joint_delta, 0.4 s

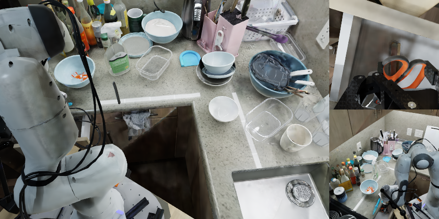R joints 51 23 10 -149 -17 171 25, 164 373 -66, -5 -2 -100, -80 60 2, 68. Camera -38 -272 880, 47 27 -84, 49 -87 0

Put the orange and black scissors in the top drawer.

R672558347491479638593460
